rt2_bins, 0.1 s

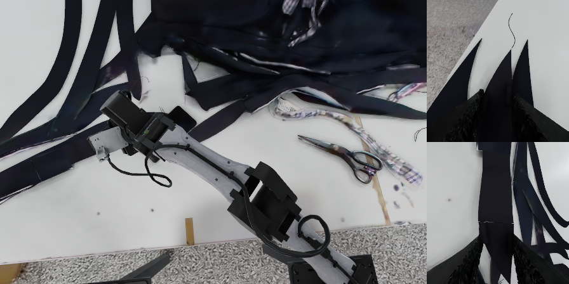R 407 233 53, 29 57 -77, 80 30 52, 46. L 188 899 32, -4 67 -74, 92 32 24, 45. Camera 146 9 750, 29 -3 -96, -9 -100 1

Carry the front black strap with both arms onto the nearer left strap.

0 127 128 128 128 128 128 254 128 128 128 128 128 128 255
